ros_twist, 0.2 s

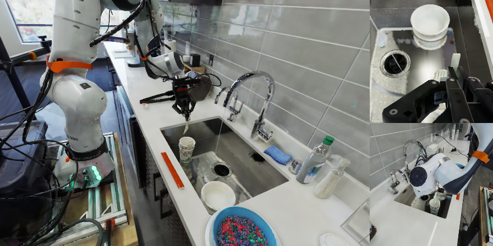R 444 106 282, 0 -70 -71, -100 1 -1, 8. Camera 105 -601 774, 35 76 -55, 92 -39 5

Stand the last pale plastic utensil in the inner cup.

twist: {linear: {x: 0.000, y: -0.022, z: -0.083}, angular: {x: -0.10, y: 0.02, z: 0.05}}
gripper: {position: 0.000}
